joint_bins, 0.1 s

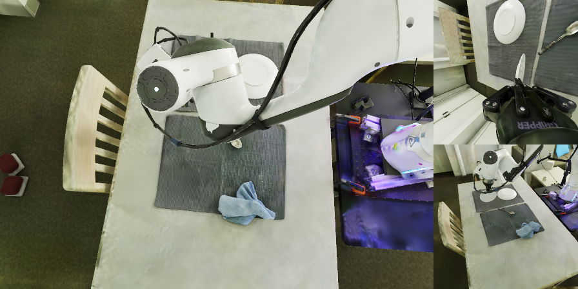R joints -4 38 6 -83 -41 115 17, 718 -114 211, 1 -54 -84, -2 84 -54, 4. Camera 607 247 838, 2 -27 -96, -100 -8 0

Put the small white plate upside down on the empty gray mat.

137 138 117 129 109 124 143 1
